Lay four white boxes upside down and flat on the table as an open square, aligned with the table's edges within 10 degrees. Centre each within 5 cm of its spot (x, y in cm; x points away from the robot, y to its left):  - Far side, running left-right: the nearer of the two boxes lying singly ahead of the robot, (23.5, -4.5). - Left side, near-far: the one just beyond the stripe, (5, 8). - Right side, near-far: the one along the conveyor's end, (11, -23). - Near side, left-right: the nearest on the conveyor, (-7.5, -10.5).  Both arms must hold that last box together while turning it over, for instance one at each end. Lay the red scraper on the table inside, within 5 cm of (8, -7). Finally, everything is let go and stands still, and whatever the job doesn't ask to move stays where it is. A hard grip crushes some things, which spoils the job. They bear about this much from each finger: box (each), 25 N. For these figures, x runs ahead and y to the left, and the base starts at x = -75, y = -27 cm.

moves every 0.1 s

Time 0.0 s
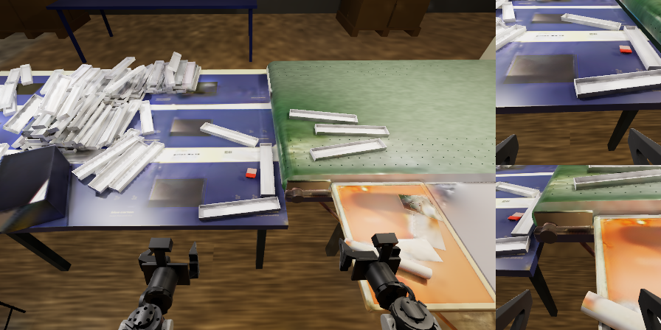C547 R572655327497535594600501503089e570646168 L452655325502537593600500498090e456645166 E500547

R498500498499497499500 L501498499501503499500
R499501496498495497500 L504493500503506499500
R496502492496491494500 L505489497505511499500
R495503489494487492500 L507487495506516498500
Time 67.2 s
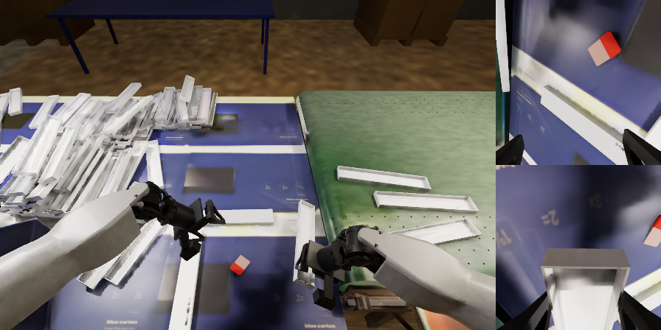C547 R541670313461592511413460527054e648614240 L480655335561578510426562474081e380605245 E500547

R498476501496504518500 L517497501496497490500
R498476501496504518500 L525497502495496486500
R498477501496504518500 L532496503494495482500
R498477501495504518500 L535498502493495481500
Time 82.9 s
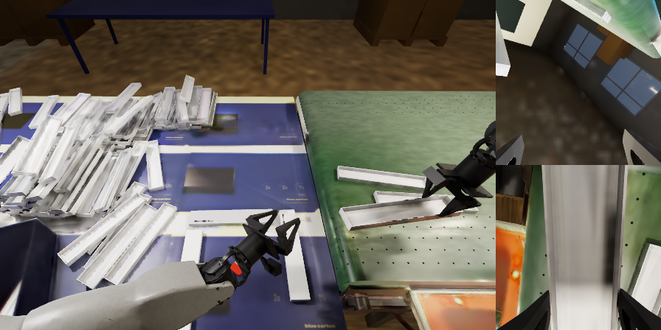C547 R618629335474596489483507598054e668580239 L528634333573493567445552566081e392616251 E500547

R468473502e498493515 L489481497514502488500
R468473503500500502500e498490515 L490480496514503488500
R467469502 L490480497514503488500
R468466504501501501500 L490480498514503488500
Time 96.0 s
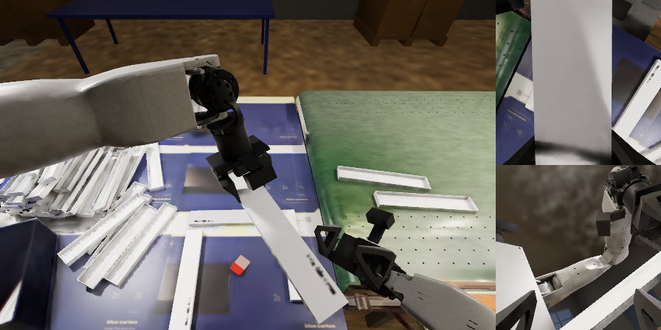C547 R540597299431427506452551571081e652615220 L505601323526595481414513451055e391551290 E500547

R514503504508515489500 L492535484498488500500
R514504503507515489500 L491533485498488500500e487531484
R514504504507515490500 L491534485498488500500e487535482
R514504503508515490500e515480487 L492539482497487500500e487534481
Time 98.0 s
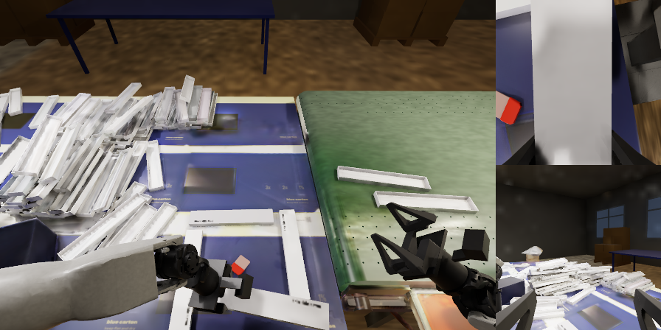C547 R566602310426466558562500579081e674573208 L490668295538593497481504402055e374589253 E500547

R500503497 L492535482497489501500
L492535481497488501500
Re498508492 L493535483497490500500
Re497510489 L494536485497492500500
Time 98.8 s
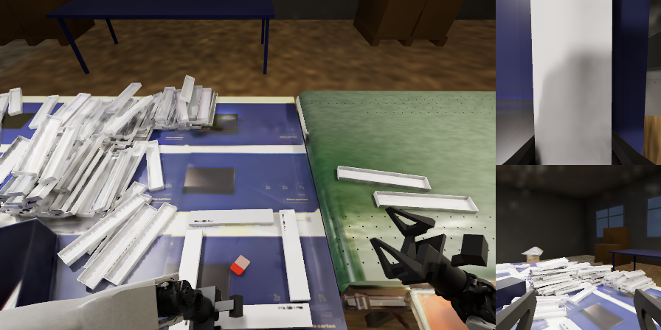C547 R565602310426465558562500579081e673576205 L485692288537593500501500400055e375598244 E500547

Re493519482 L503511496
R501504498 L503505500
R499506497 L503502501501500500518
R501497502e497506493 L503501501501500500518
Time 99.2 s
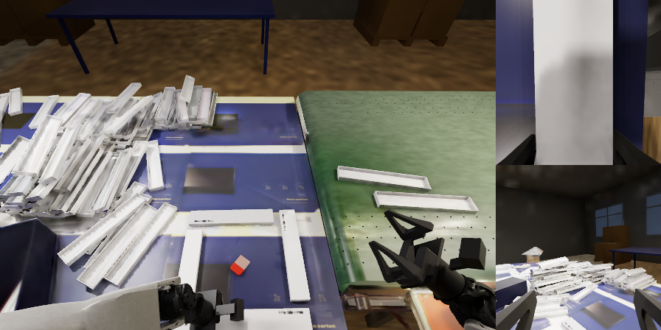C547 R565604309427465559562503578081e672580202 L485694287537593500501499400066e376599244 E500547

R502495503e497506493 L502501501500500500511
R501499501
R500504498 L502500501
L502499500
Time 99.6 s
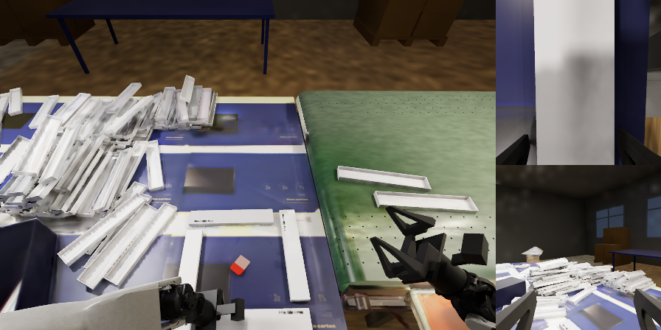C547 R565603310427465558562501579081e671581201 L485695288537593500501500400071e376599244 E500547

L499495500
R500498501 L496490500
Re493516486 L490481500
Re490521481 L483474501
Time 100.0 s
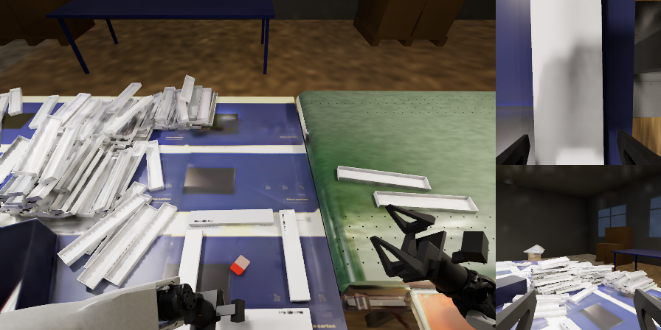C547 R565602310426465558562500579081e671583199 L485690286538593499500499400071e374597243 E500547

R501502499 L475472501
R499503498 L471472499
R500498501e492515486 L469474496
R501496502e488521482 L468474496
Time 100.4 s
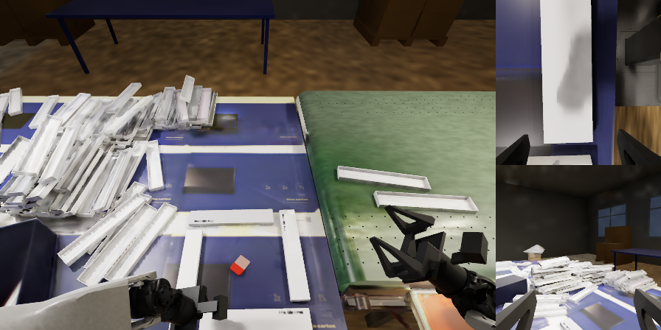C547 R565602310426465558562500579081e669587196 L475680285537593500500499400071e367586237 E500547

L470476497
R499505497 L474480498
L480484498
R501496502e490516487 L489491499
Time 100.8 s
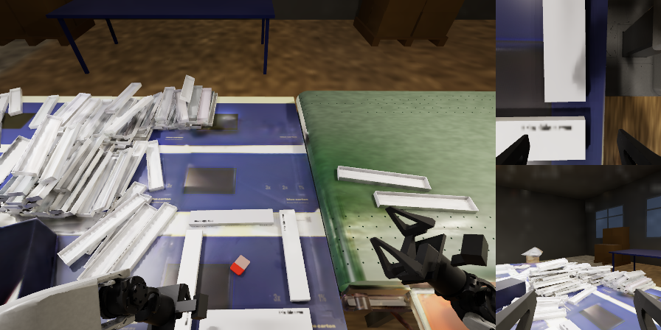C547 R565603310426465558561501579081e666591192 L466673284536593500501500400071e362577231 E500547

R500498501e488519485 L491492499
L492491499
R499503498 L491490499
L489492500
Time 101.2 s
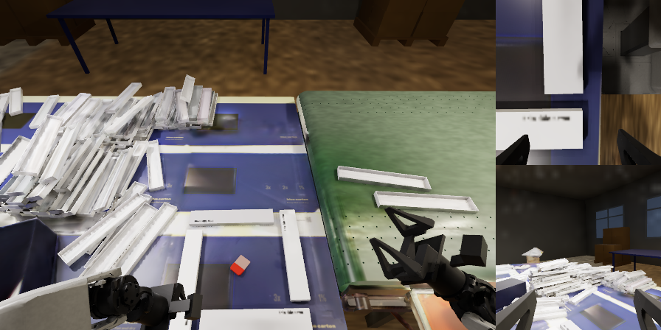C547 R565603310427465559562502578081e664595189 L463670284537593500500500400071e361574229 E500547

R501498501e493510492 L491493499
Re492512490 L494493499
L494493500
L493494500
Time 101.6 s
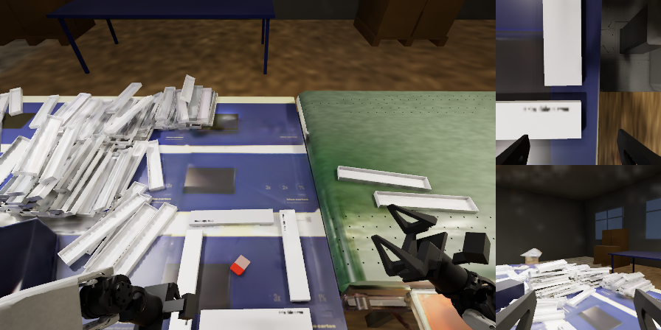C547 R566602310427464559563501578081e662597188 L461668283537593500500500400071e360571227 E500547

L495495500
L497497500
Re496505496 L498498500
Re497504496 L499498501
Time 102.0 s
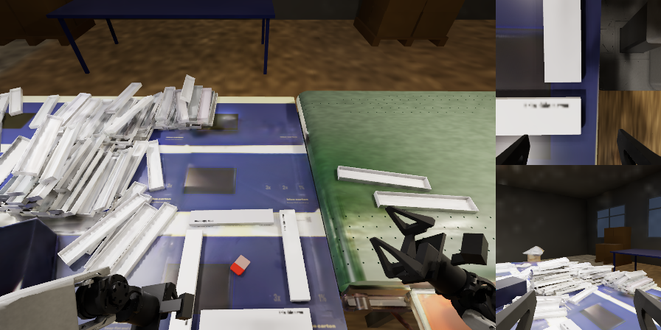C547 R565603310426465558562501579081e662598188 L460667283537593500501500400071e360570226 E500547

L499498501
hold
hold
hold
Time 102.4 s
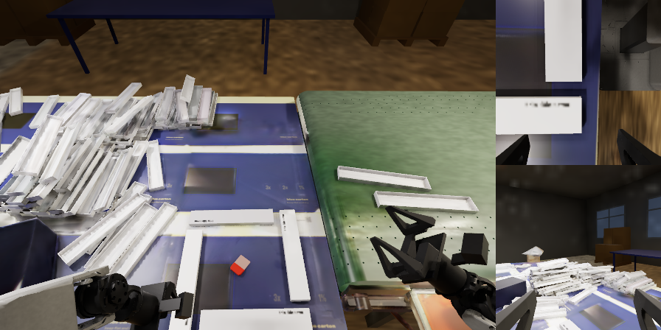C547 R565603310427465558562501579081e662598187 L460667284537593500501500400071e360570226 E500547

hold
hold
hold
hold
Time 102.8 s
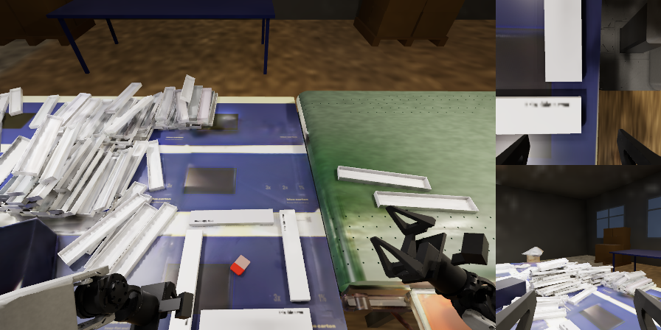C547 R565603310427465558562501579081e662598187 L460667284537593500501500400071e360570226 E500547

hold
hold
hold
hold
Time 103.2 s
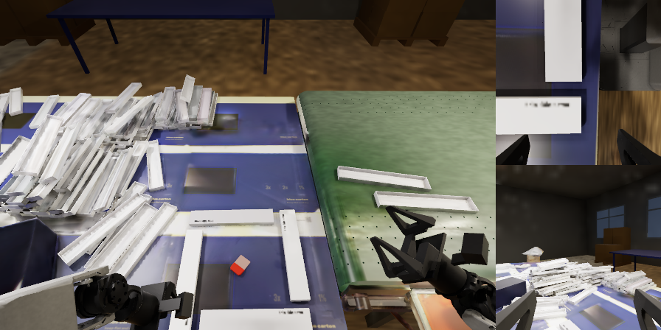C547 R565603310427465558562501579081e662598187 L460667283537593500501500400071e360570226 E500547

hold
hold
hold
hold
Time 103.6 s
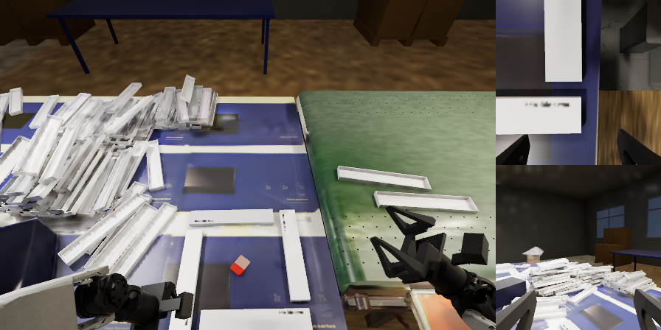C547 R565603310427465558562501579081e662598187 L460667283537593500501500400071e360570226 E500547

done
